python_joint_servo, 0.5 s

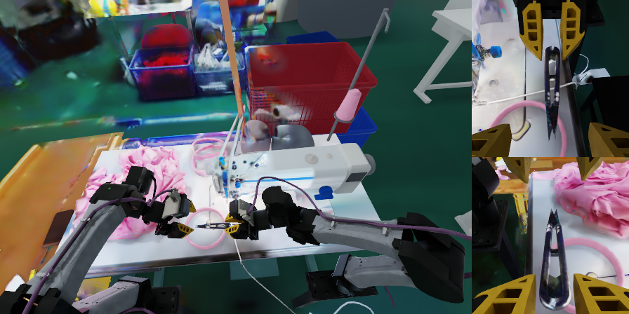R joints 52 75 33 18 -31 -12, 161 33 259, 7 93 -35, 100 -9 -1, 23. L joints -11 69 56 -69 55 79, 173 139 296, -7 -82 -57, -100 8 0, 51. Camera -91 11 907, 62 -3 -78, -8 -100 -3
right.servo_j([0.904, 1.308, 0.573, 0.309, -0.548, -0.213])
right.gripper.move(0.023)
left.servo_j([-0.192, 1.198, 0.982, -1.199, 0.951, 1.380])
left.gripper.move(0.051)

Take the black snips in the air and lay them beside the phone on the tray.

right.servo_j([0.903, 1.296, 0.574, 0.306, -0.548, -0.213])
right.gripper.move(0.000)
left.servo_j([-0.200, 1.197, 0.973, -1.186, 0.946, 1.363])
left.gripper.move(0.052)
